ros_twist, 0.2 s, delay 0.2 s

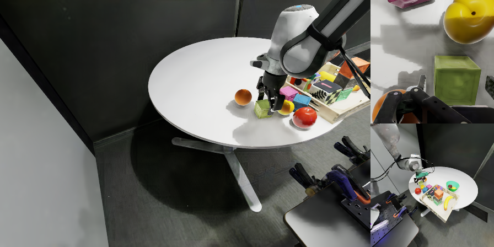R 522 47 37, 0 1 -100, -95 30 0, 85. Camera 151 536 529, 65 -25 -71, -43 -90 -8

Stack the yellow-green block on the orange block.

twist: {linear: {x: 0.001, y: 0.003, z: -0.001}, angular: {x: 0.00, y: 0.00, z: 0.00}}
gripper: {position: 0.085}
